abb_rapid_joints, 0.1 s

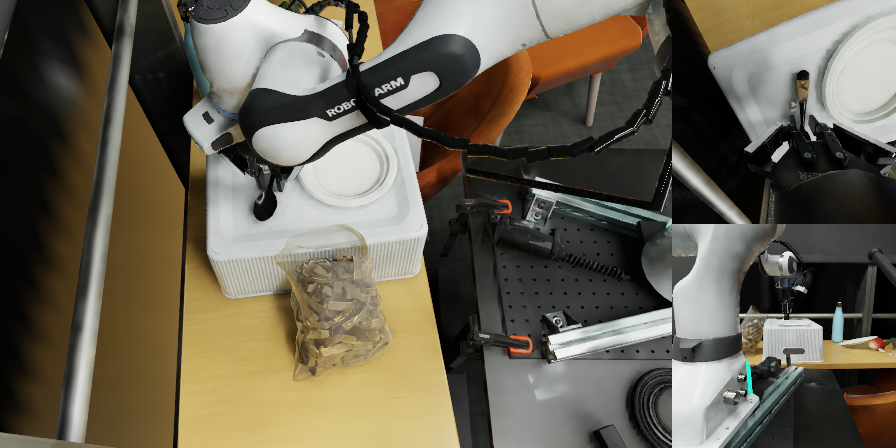R joints -3 41 -5 -83 5 122 -92, 707 -72 176, -4 3 -100, -99 12 4, 31. Camera 568 359 879, 3 -45 -89, -100 -6 -1
MoveAbsJ [-2.7,40.9,-4.5,-83.1,5.0,122.2,-92.1], vmax, fine, tool0;
g_MoveTo 30.7;

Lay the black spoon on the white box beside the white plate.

MoveAbsJ [-2.2,44.1,-5.3,-78.6,3.9,122.8,-90.8], vmax, fine, tool0;
g_MoveTo 0.0;
